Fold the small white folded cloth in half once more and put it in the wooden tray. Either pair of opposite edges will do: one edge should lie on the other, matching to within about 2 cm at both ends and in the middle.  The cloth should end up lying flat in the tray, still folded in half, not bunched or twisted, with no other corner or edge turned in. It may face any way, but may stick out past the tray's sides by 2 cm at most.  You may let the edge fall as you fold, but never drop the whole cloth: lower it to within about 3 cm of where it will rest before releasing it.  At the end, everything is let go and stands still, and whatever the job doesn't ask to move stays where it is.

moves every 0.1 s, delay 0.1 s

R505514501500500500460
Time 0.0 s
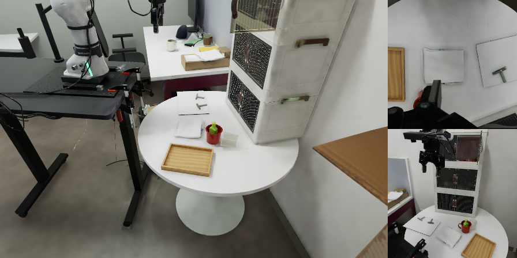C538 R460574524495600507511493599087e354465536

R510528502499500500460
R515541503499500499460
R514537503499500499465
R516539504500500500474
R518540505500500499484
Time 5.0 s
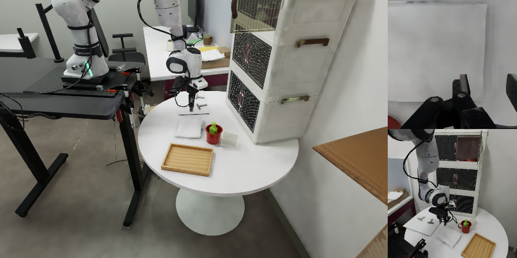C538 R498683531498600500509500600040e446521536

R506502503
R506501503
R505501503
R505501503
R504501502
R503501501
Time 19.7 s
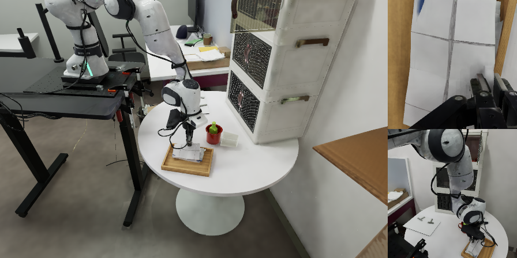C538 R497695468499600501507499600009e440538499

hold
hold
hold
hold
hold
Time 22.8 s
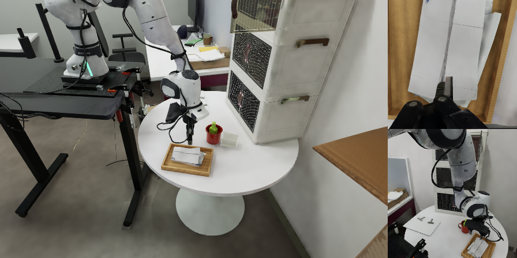C538 R498680462501600499507500600071e437526499

R474432511501500502512
R475442511
R478461510
R481476509
R484486508
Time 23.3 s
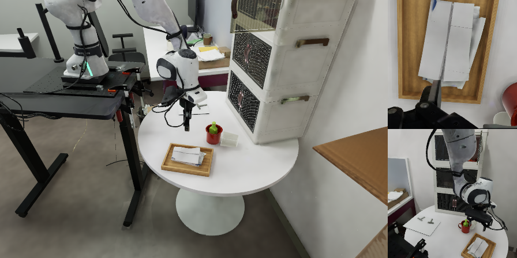C538 R495661463501600500508500600087e431509501

R487491507
R489492506
R492492504
R495492502
R498495501
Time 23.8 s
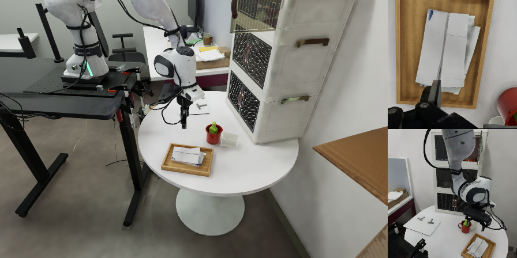C538 R491660465499600501507499600087e430506502

R500498500
hold
R502502499
R502503499
R502503499
R502503499
R502503499
R502503499
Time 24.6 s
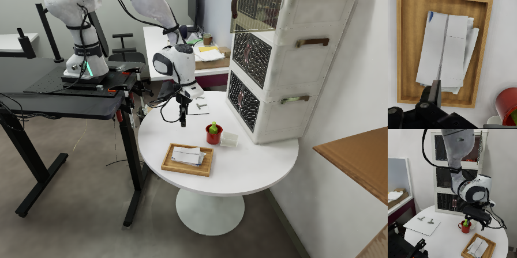C538 R491658465499600501507499600087e429504502

R501503499
R501503500
R501503500
R501502500
R502501500
R502500499
R502500499
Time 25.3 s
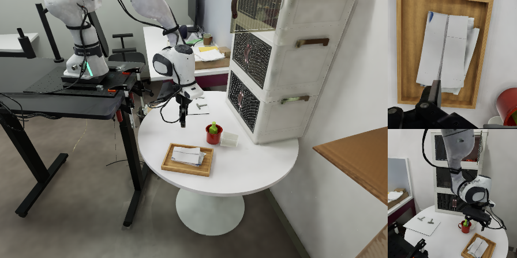C538 R491659465500600500507500600087e429505502

R502500499
R502500499
hold
hold
hold
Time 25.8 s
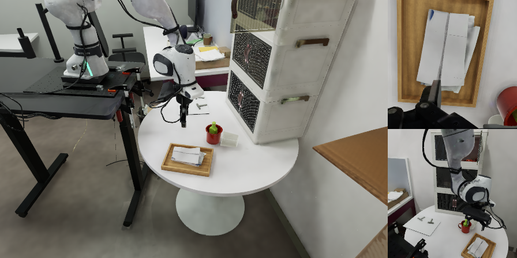C538 R491658465500600500507500600087e429505502

done
